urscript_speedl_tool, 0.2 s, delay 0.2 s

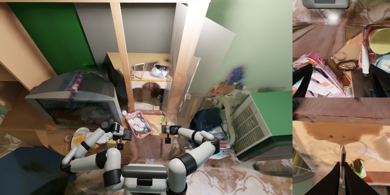R 154 1271 535, 0 91 42, -100 -1 3, 7. L -181 1166 414, 2 100 -1, -100 2 3, 89. Camera 1325, -1 83 56, 100 1 0

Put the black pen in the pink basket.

speedl(in_tool([-0.026, 0.026, -0.045, -0.17, 0.00, -0.28]), a=5) # right
rq_move(255) # right
speedl(in_tool([0.000, 0.000, 0.000, 0.00, 0.00, 0.00]), a=5) # left
rq_move(2) # left
